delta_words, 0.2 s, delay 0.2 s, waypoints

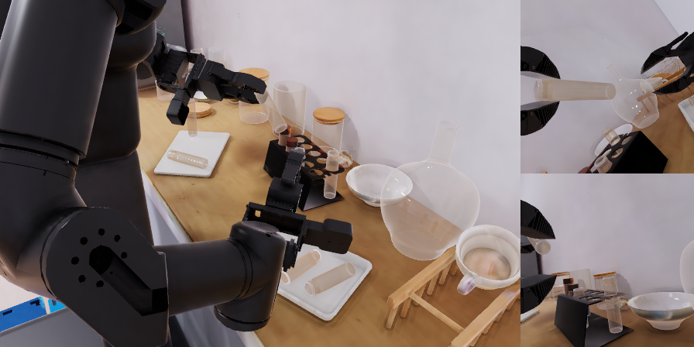R 70 417 703, 26 -8 96, -11 99 12, 45. L 3 333 882, 92 8 -38, 17 81 57, 28. Camera 580, 0 53 85, 100 0 0

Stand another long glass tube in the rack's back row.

R right 20 up 6 near 41 tipnear 23 ccw 10 tipright 26 close 1 L right 81 down 4 away 49 tipaway 22 cw 3 tipleft 10 close 13
